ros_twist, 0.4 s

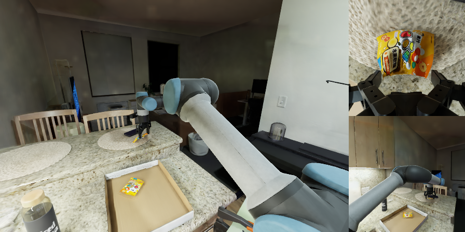R 865 58 48, -1 0 -100, 52 -85 0, 85. Camera 11 422 466, 77 -56 -29, -59 -81 1

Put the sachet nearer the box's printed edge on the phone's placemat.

twist: {linear: {x: -0.110, y: 0.047, z: 0.047}, angular: {x: -0.01, y: -0.08, z: -0.21}}
gripper: {position: 0.085}
